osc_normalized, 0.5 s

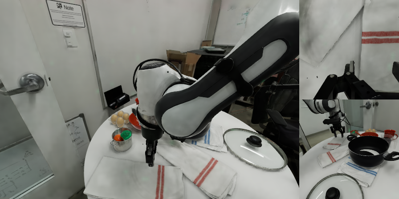R 692 161 71, -3 -1 -100, -44 90 0, 61. Camera 515 431 480, 51 -72 -46, -81 -58 1

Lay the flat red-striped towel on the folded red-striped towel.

[0.002, -0.003, -0.209, 0.001, -0.007, 0.007, -0.44]
